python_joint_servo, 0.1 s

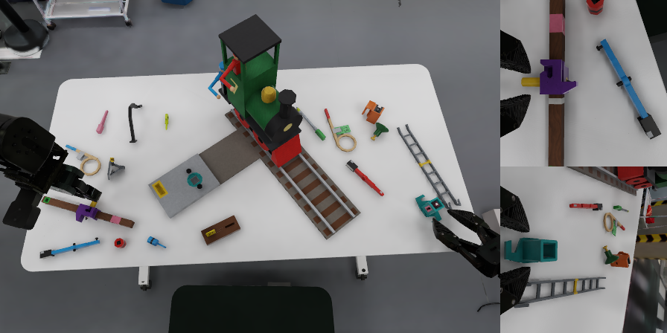R joints 17 -22 -39 -84 -4 3 65, 363 -491 37, 77 40 -50, 46 -89 0, 45. L joints -76 60 -85 -76 -91 -76 -6, 419 422 44, 0 0 -100, 26 96 0, 29. Camera 161 -12 856, 39 1 -92, 0 -100 -1
right.servo_j([0.292, -0.390, -0.688, -1.466, -0.075, 0.060, 1.130])
right.gripper.move(0.045)
left.servo_j([-1.320, 1.044, -1.477, -1.333, -1.590, -1.325, -0.110])
left.gripper.move(0.029)

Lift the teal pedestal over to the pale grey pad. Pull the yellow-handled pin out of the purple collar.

right.servo_j([0.268, -0.391, -0.670, -1.441, -0.066, 0.059, 1.118])
left.servo_j([-1.306, 1.027, -1.484, -1.314, -1.601, -1.307, -0.104])
left.gripper.move(0.027)
